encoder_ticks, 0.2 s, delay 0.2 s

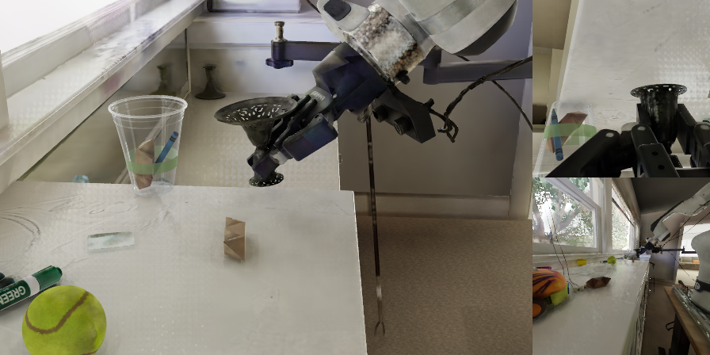R joints 15 -29 -68 -146 37 148 -97, 390 -336 59, 73 19 -65, -23 97 3, 24. Camera 386 457 344, 0 -93 -36, -100 0 0
2219,1719,1270,385,2471,3732,945,24

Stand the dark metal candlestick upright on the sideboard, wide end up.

2329,1634,1135,379,2515,3769,826,0
